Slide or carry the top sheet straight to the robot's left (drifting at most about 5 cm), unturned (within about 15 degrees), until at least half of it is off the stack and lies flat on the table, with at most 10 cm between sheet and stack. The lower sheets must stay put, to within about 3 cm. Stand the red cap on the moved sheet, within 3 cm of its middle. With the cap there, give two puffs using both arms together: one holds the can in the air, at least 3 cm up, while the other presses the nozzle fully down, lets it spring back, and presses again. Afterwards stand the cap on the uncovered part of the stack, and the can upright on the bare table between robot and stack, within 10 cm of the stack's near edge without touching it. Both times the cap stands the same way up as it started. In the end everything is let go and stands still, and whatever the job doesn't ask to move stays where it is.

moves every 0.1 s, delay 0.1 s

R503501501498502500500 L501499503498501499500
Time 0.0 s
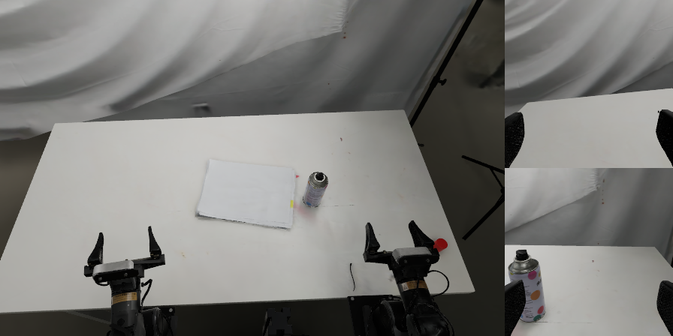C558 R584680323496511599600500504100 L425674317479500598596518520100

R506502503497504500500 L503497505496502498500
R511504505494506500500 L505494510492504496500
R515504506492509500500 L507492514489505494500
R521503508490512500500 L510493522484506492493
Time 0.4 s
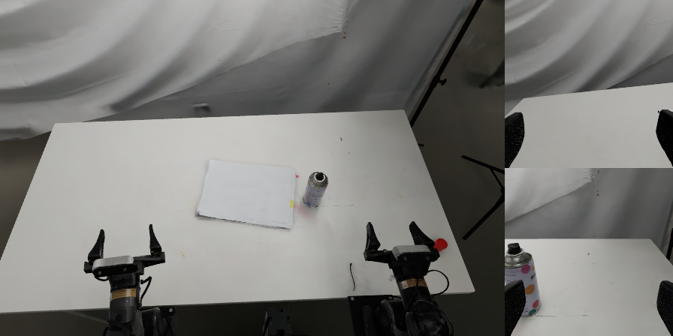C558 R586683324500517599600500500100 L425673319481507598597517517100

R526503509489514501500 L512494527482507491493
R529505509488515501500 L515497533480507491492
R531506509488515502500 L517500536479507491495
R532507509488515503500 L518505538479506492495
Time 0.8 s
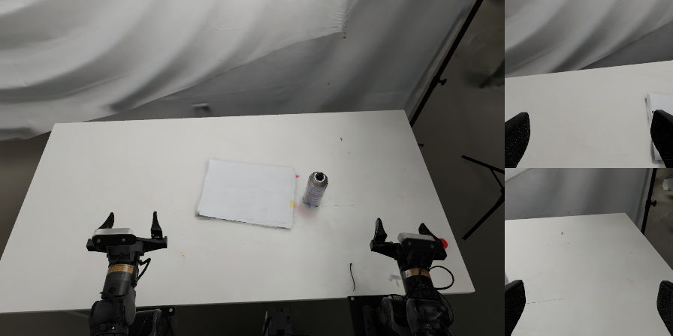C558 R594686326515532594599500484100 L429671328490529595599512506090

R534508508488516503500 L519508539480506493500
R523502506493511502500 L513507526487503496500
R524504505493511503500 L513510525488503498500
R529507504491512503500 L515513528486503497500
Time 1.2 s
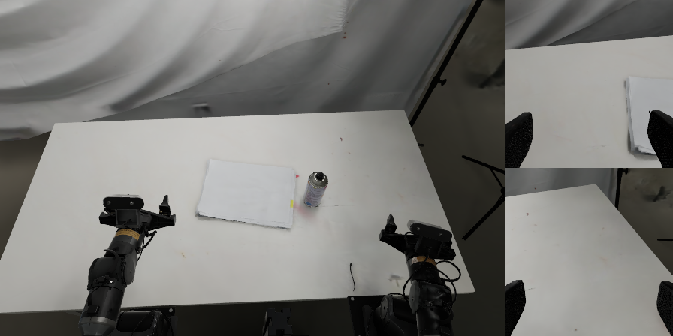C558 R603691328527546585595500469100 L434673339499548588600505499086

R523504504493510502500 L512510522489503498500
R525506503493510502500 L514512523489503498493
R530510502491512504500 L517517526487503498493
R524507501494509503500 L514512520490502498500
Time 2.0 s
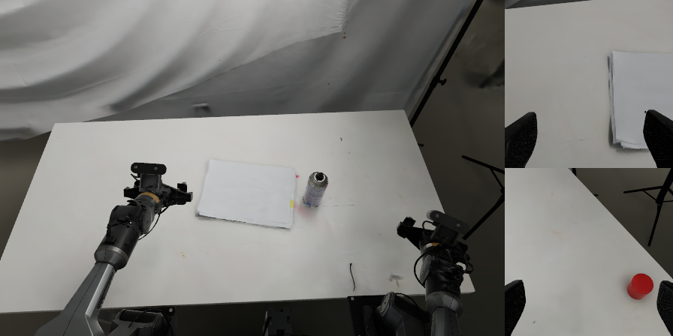C558 R619700326541566564584500446100 L444684355506570571600501491079

R533518494492513507500 L521528523487502500495
R530517493494512506500 L519526519488502501500
R524512495495509504500 L514521514491501501500
R519510496496507503500 L511518511493501501500
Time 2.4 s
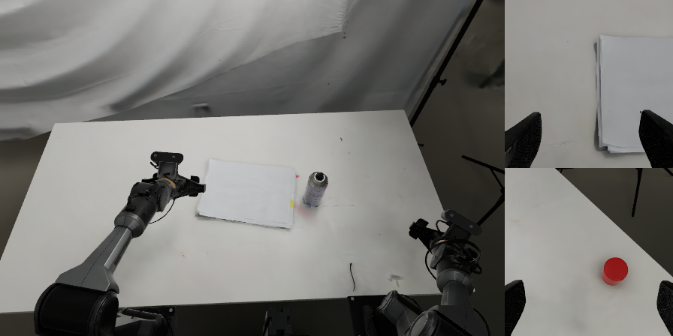C558 R628707323543575550576500435100 L450693362507579560599499489073

R517508497498506503500 L510515509494501501500
R515507496498506502500 L509513508495501501500
R514504497498504501500 L508511506496501500500
R510501500500503501500 L505507504
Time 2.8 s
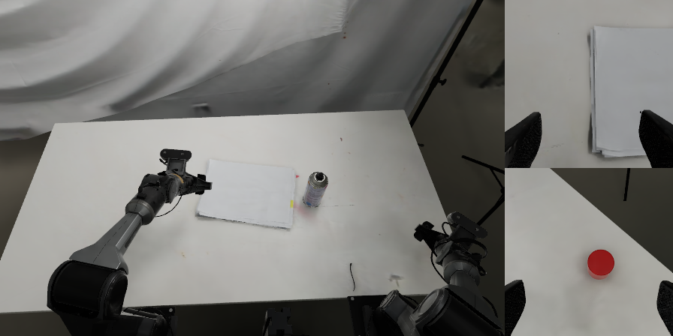C558 R632712321542580543571500430100 L453698365507583555599499488073

R509501500500502500500 L505506503498500500500
R508502500499502500500 L505506503498500501500
R509502499499503500500 L506507504497500501500
R510502499499503501500 L505508504497500501500
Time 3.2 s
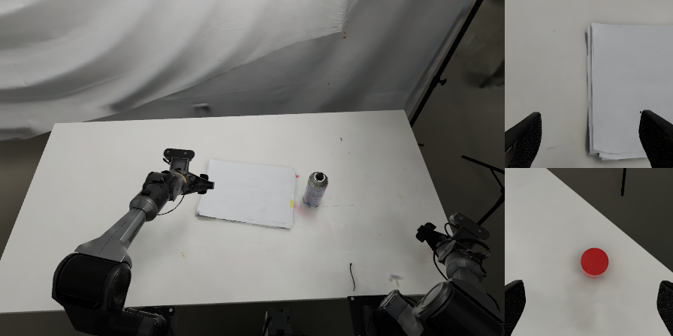C558 R634713320542581541569501428100 L454700366507584553599499488073

R510502499 L505507503497501500500
R508500500 L504505502
R506499501 L503503501
R505498502 L502502501
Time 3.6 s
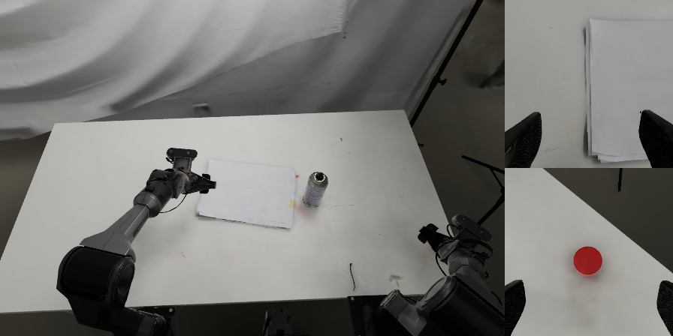C558 R635714319541582539568500427100 L455702367507586551599500487073

R505498502 L502501500
R505498502 L502501500
R505498502 L502500500
R504498502
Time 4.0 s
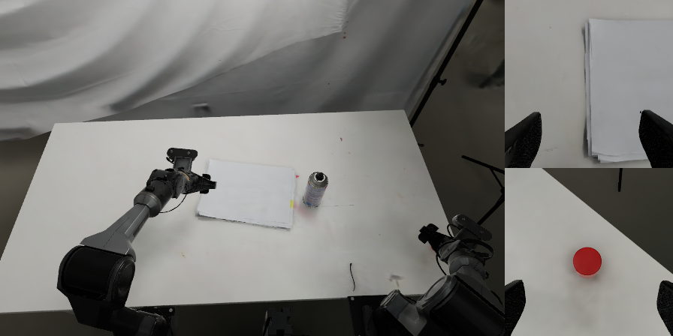C558 R635714320541582539568500427100 L455702367507586551599500487073

R503498502
R502499501
hold
hold
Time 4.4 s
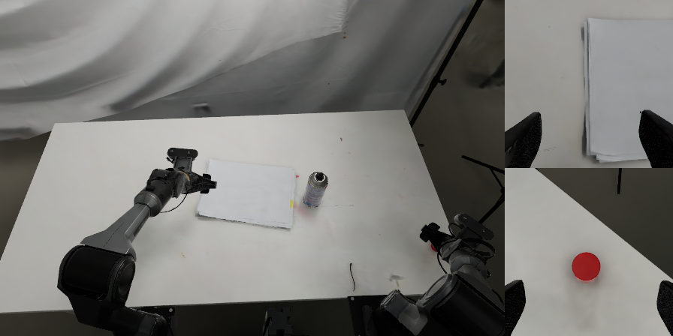C558 R636714320542582539568500427100 L455702367507586550599499487073

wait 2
R502503502501501499500 L501505503499500501494
R504505504503501497500 L501511506497500501494
R507511509506500494500 L502521511494499501488
R508517511508499491500 L503529515492500502491
R506518510511499487492 L503535518491499501487
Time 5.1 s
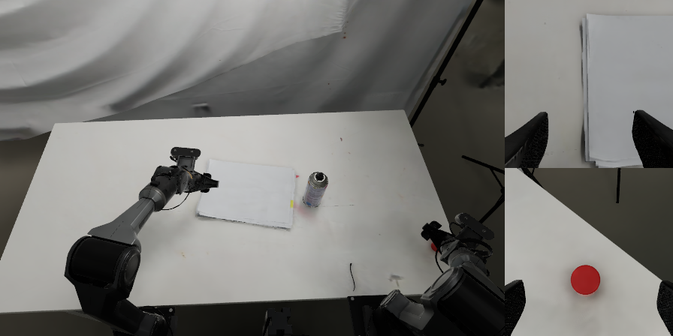C558 R639715323546578543567501426100 L456707370507588547599500487061

R505515510513499485492 L504537518490499501491
R504516509511499486489 L503535517490500501488
R503516508509498489492 L502531515492500501491
R502513505506499493500 L501524511494500501500
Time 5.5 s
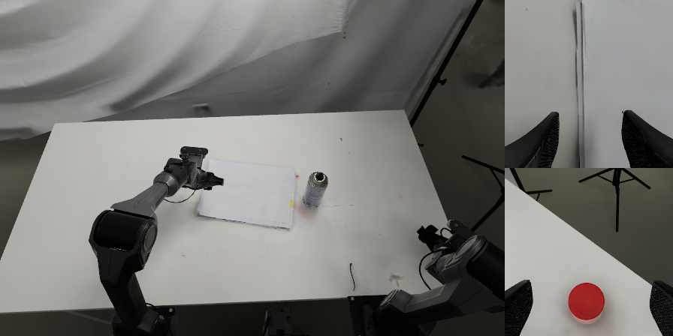C558 R642722326556564552567501426087 L458720375505593536599499487045

R500513504504499496493 L499521507496499501500
R498514503501499499493 L498518504
R496515501 L498516503
R496513500 L498513503
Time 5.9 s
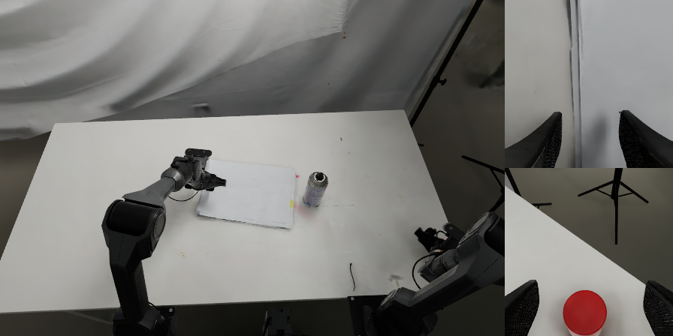C558 R644727327560559554567500426079 L459727377505595531599500486042

R496510501 L499509504500500500500
R496506501 L498505504
R497506501 L498505503
R497507501 L498506502
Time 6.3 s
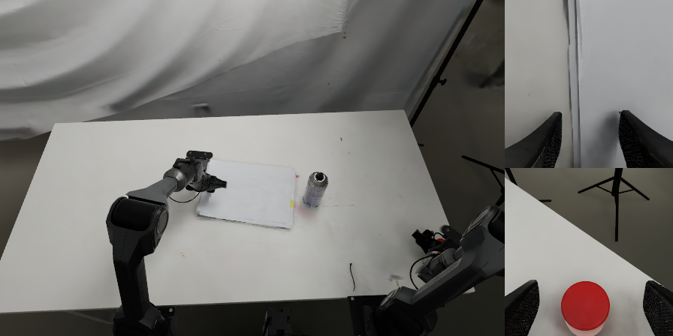C558 R644730327559560554567500426078 L459731378504595530599500486042

R497508502 L498508502
R497507502 L498508502
R498504502 L498505501
R498501503 L498503500
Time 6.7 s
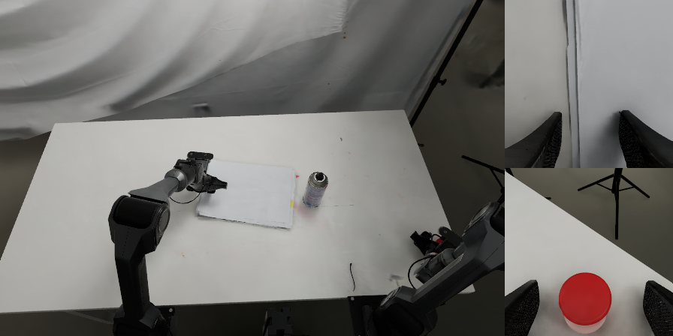C558 R644733327559560554567500426078 L459733378504595530599500486042

R498499502 L497502500
R497499502 L497502499
R497500502 L497502499
R498499502 L498501500
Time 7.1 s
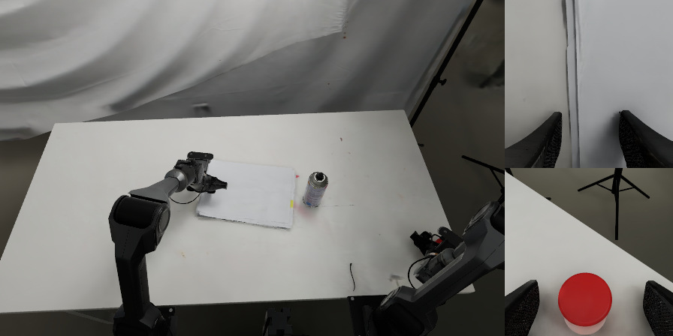C558 R644733327559560554567500426078 L459733378505595530599500486042

R498499501 L498500500
R498500501
hold
hold
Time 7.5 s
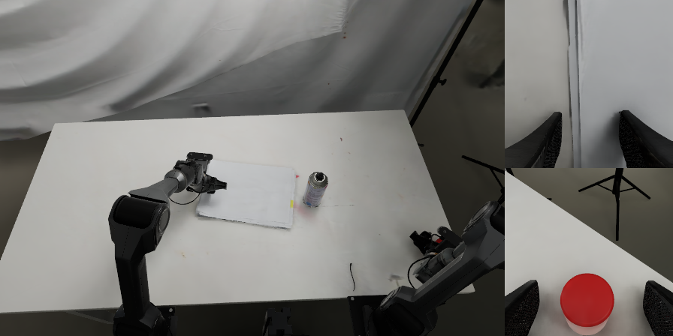C558 R643733328559560554568500426078 L459733378505595530599500486042

hold
hold
R499500499500500500460 L500500500500499500460
R499500499500500500460 L500500500500499500460
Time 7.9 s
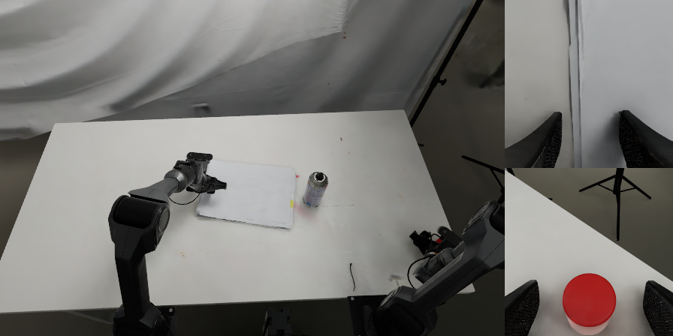C558 R643733328559560554568500427071 L459733378504595530599500486034

R500500500500500500460 L500500500500500500474
R500500500501500500460 L500500499500500500493
R500500500500500500469 L500500500500500500493
R500500500500500500469 L500500500500500500493
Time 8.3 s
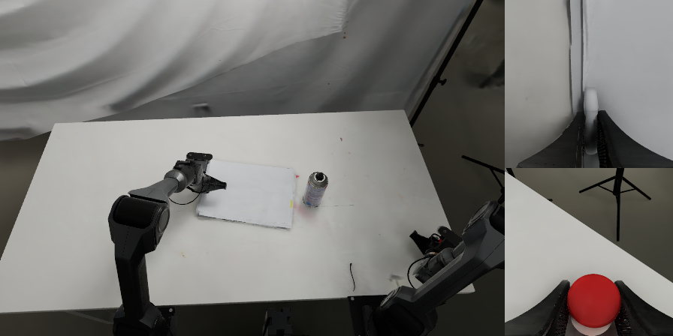C558 R644732328559559555568500426032 L459733378504595531599500487008

R499501500500499500469
hold
hold
hold
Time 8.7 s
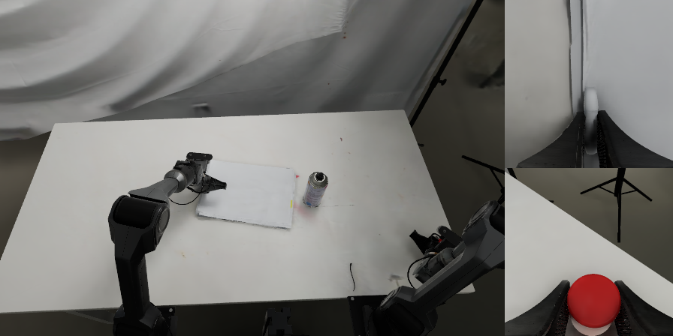C558 R643732328559559555568500427032 L459733378504595530599500487008

hold
hold
R501494499 L500493500
R501487499 L500487500
R497474500500499500490 L494482500
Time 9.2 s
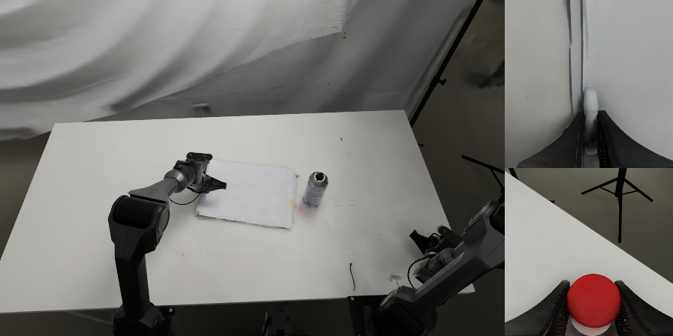C558 R643731328559558556568501427032 L459733378504595530599500487008

R492465501500498500490 L488479501
R489469500 L487480502
R478475501500494500490 L484486502
R469479503501491499490 L481491502
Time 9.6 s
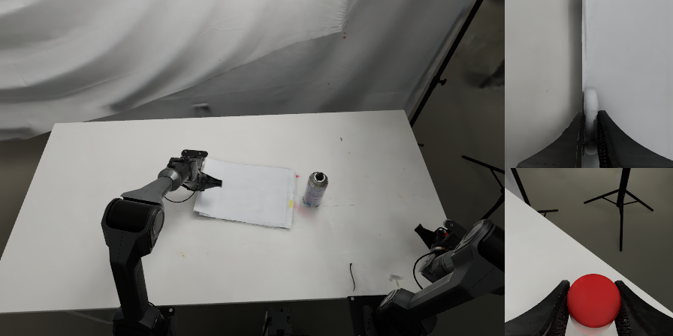C558 R642720329559556558570501429032 L455729378504595530599500487008

R464477505502489497490 L478494501
R472484504502491498490 L484496500
R472484504502491498490 L484497499
R469482505503489498490 L482497499
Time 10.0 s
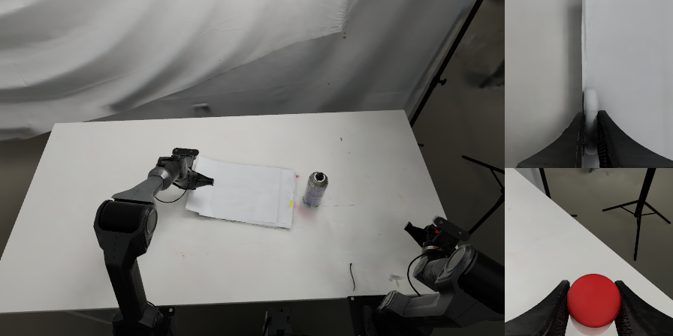C558 R632713331553553566578500437032 L449727378504595530599500488008

R464479506503487498490 L478498499
R474486503502491499490 L483497500
R472487504502490499490 L483497500
R468484505503488498490 L481497501
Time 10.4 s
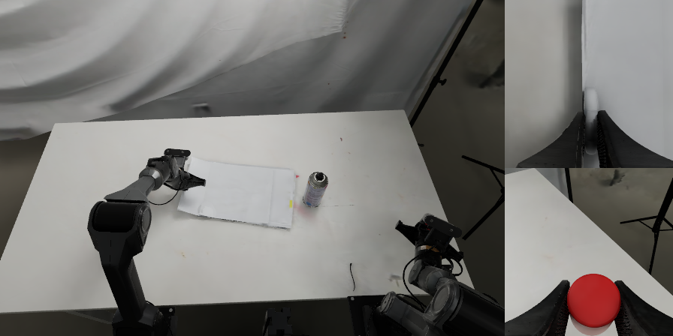C558 R623706334546548575585500447032 L442728378504595530599499488008

R464481506504486498490 L478497501
R463480505504485498490 L475497501
R463480505504485499490 L474497500
R467483505503487499490 L477497500
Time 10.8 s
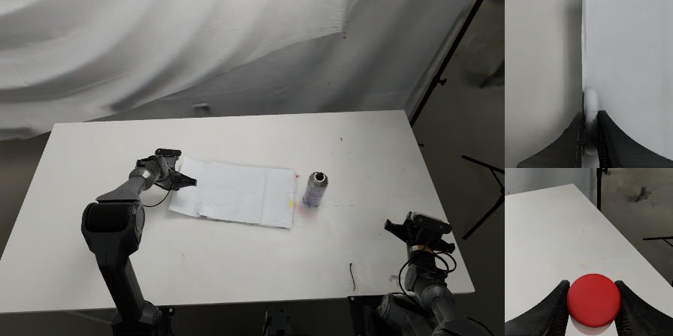C558 R611699336534542584593500462031 L435728378505595530599499487008

R466482507503486499490 L474498499
R465478509505485499490 L470498499
R476482507504489500490 L478498499
R475481507505489500490 L477499500
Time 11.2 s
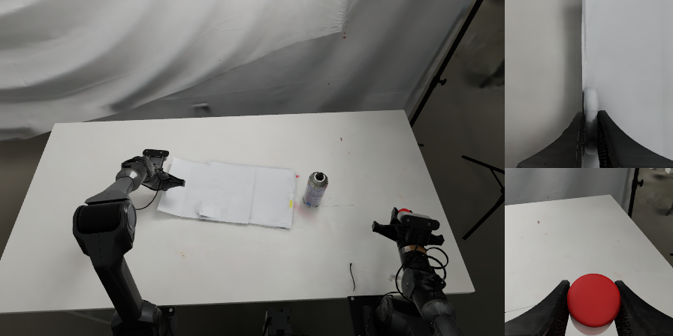C558 R600694338520538590598500479031 L425727377505595531599499488008

R470478508506487500490 L473499501
R475482507505489500490 L480499502
R473481507505489500490 L477501501
R468479508506487500490 L473502501
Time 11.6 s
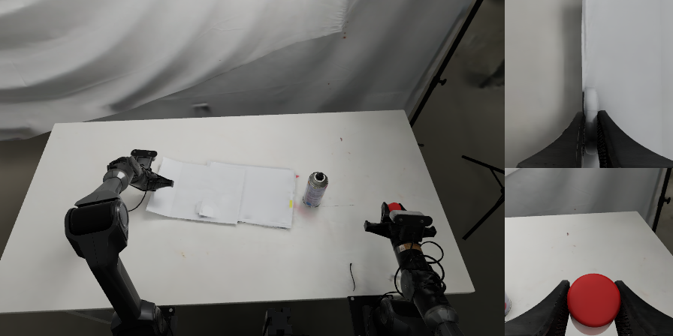C558 R592689340508533594600500491031 L417727377505595531599499488008

R475482507505489500490 L481502501
R474480507506490501490 L478503500
R469476508507488501490 L476505500
R475479507506490501490 L483505501
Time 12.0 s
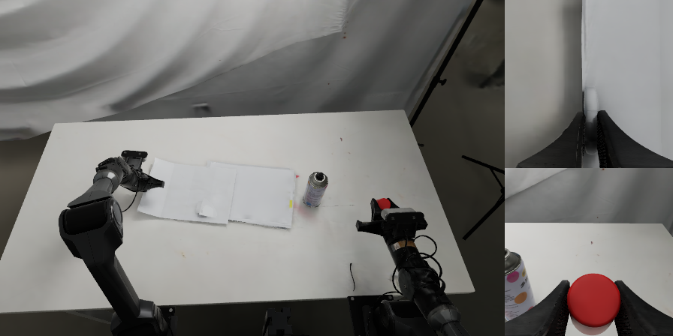C558 R582685342495529596600500505031 L410728377505595531599499488008

R474478508506490501490 L480506501
R469478509506489502490 L478508501
R474482508505490501490 L484506501
R472483508505490501490 L485506500
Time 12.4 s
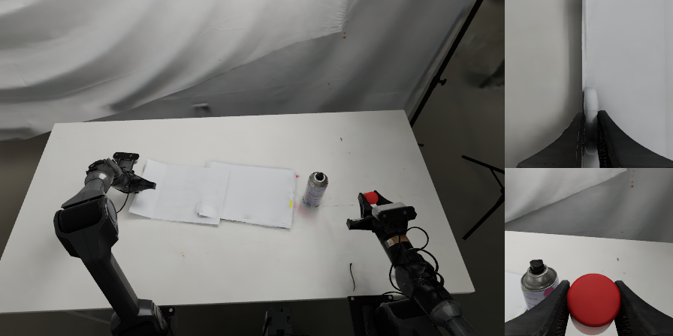C558 R573679344483524596598500518031 L402731377505595531599499488008

R467484509505489502490 L487505501
R473486508504491502490 L491504502
R471488509504491502490 L496502501
R465490510503489502490
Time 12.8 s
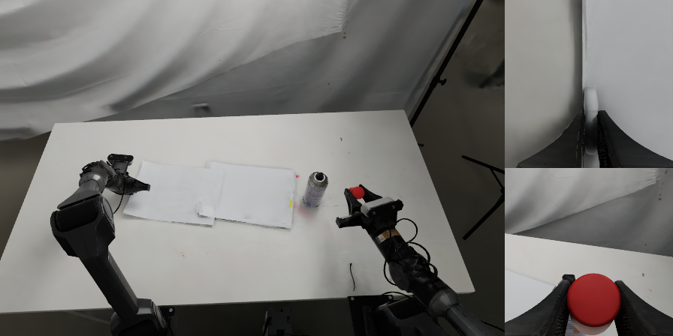C558 R564676346472520594596500529031 L398732377505595531599499487008

R472491507503491502490
R470494507502491502490
R464498508501490501490
R471497507501492501490
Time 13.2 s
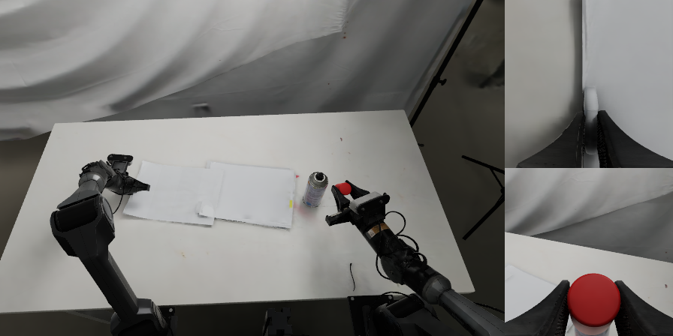C558 R554676348462519590592500539031 L398732377505595531599499487008

R470499508500492501490 L500500501500500500523
R466504509499491500490 L500500500500500500523
R472501507500493501490 L500500500500500500515
R470503507500493500490 L500494501
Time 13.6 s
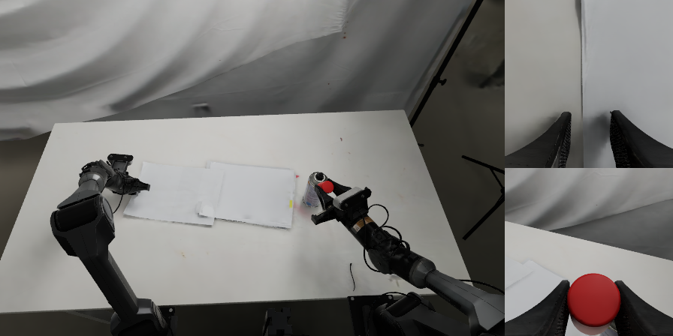C558 R544679351454522586588500548031 L398732377506595531599498487029

R465505508500492500490 L500489501
R473503507500494500490 L500490500
R473503507500495501490 L499477498501499501500
R469505507499494500490 L497464496503497502500
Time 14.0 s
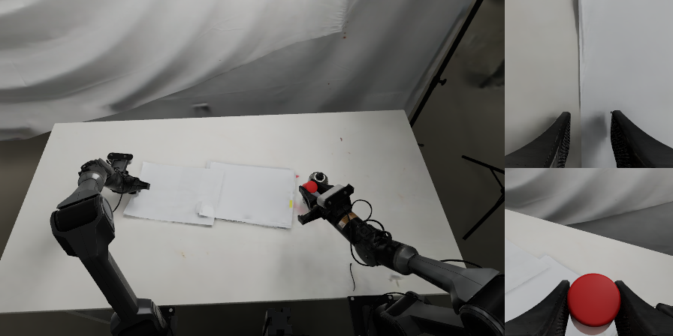C558 R535682353447524581584500554031 L399731377507595530599497487030

R472503507500495500490 L497465497503497503500
R472504507500495500490 L496465490505493504508
R469505508500495500490 L497465481507489505508
R472503508500495500490 L497470481507489505500
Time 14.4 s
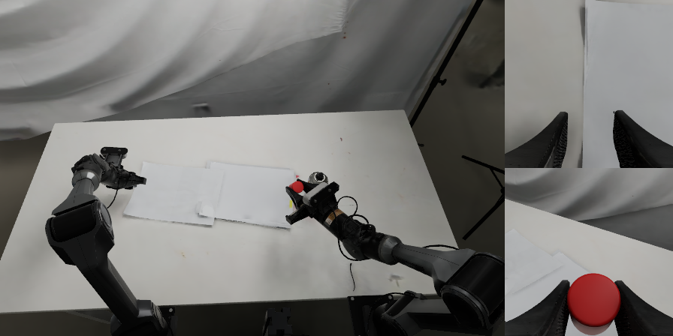C558 R526686354442526577580500560031 L399720375504594534600499492035

R470504508499495500490 L497470480510488506507
R467506508499495500490 L498468477512487507507
R472505506499496500490 L498474481511489506500
R470506506499496500490 L499474480512489505507
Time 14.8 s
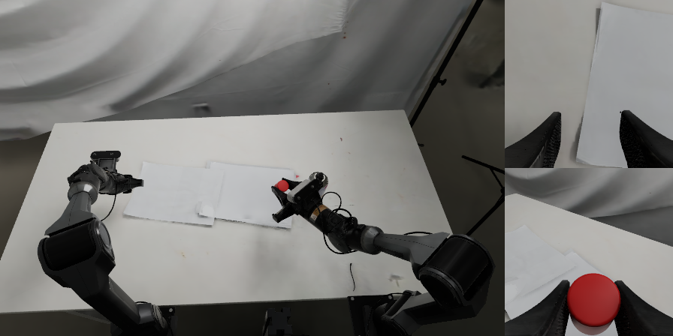C558 R516689357438529573576500565031 L398710368494590543600504506043

R467507508499495500490 L501472476514489505507
R472505506499496500490 L502477480512491504500
R470506507498496499490 L504477478514490504507
R465509507498495499490 L505477474516490504507
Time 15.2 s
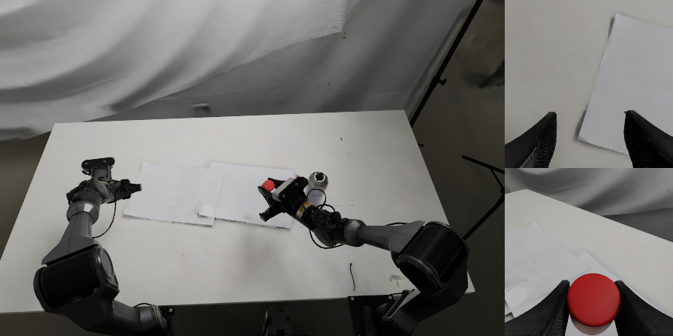C558 R507692359435530570573500568032 L399703360484584552598506519052

R473507505498497499490 L505482480513492503500
R471508505498496499490 L506483479514493503507
R466510506498496498490 L508482475516492502507
R473507505498497499490 L506486481513494502500
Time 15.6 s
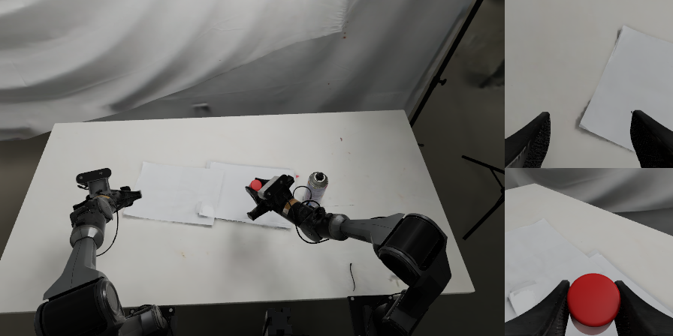C558 R497696361433532566570500571032 L401697352477575561595505530061

R470508505498497499490 L507487482513495502505
R466509506498496498490 L509487480514495502505
R474506505498497499490 L507490485511497501500
R471508504498497499490 L506493490509498501500
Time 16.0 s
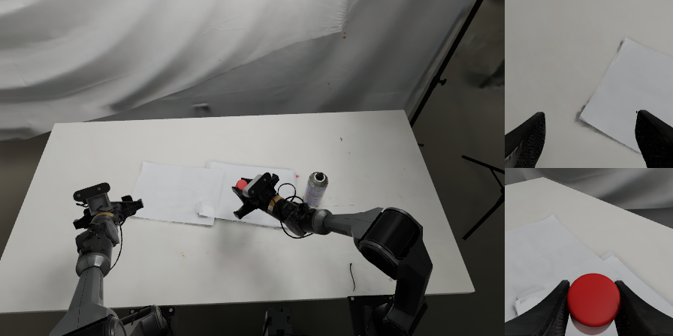C558 R488700363431535563567500574032 L403694344471567569593501537067

R466509506498497498490 L505493492508499501500
R473506504498497499490 L504494495506499501500
R471507504498497498490 L502496498504500501500
R466509506498497498490 L501496500503500501500
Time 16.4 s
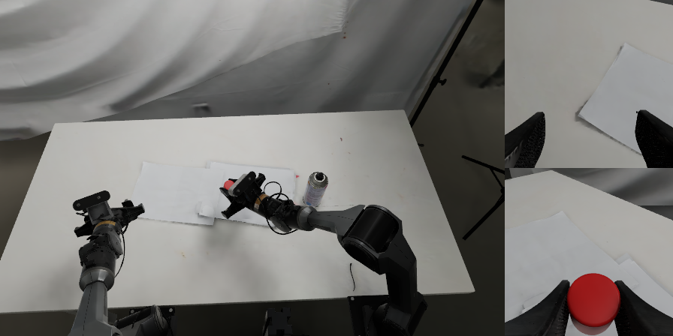C558 R478704365429537560564500577032 L405693341470563572592499539067

R473506504498498499490 L501496501503501502500
R471507504498498499490 L501497501503501502500
R466508505498497498490 L501497501
R473505504498498499490 L501497501
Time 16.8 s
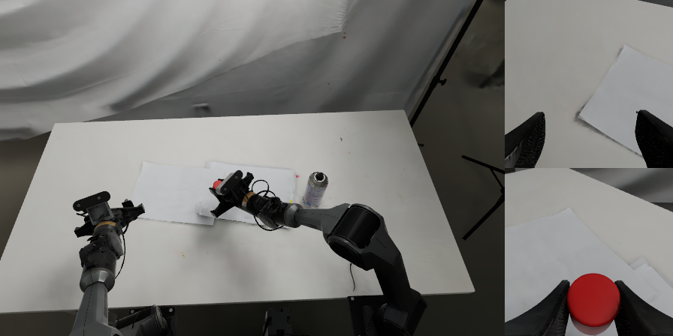C558 R469708367428540557562500578032 L405693341470562573592499539067

R471507504498498498490 L501498501
R466508505498498498490
R473505504
R472506503498498499490
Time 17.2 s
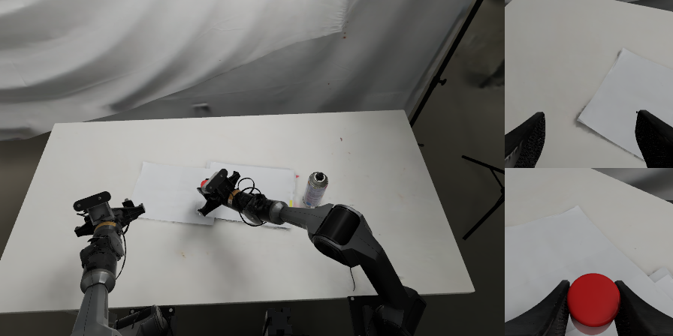C558 R459712369428543555560499580032 L405692342469560574592499539067

R467508505498497498490
R473504503498498499490
R471506503498498498490
R466507503498497498490
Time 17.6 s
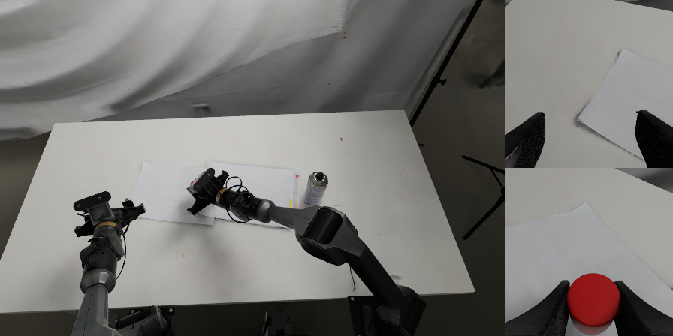C558 R451716371428545552558500581032 L405692342469560574592500539067

R473504502
R475509501498498499490
R476512502
R478510503498499499490
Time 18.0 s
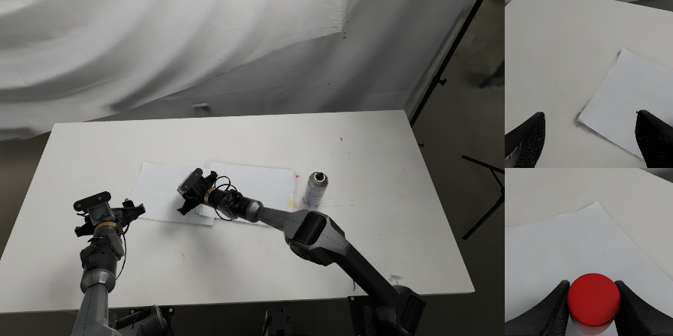C558 R442720373427547550556499583032 L405692342469560574592500539067

R484512501
R488511499
R491509499
R493507499
